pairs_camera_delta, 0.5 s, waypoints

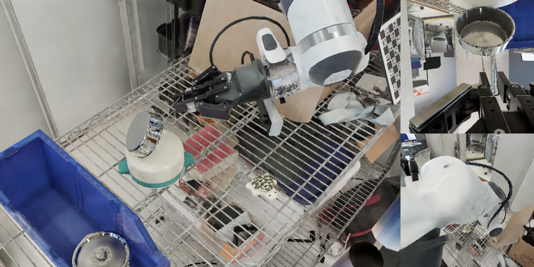R -37 -59 798, -96 27 7, 15 72 -68, 17. Camera 718, 0 -68 -73

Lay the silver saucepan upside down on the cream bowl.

position x=+41 y=+46 z=+58 rotation rx=+1.0 ry=+2.8 rz=-3.4 grip=-17
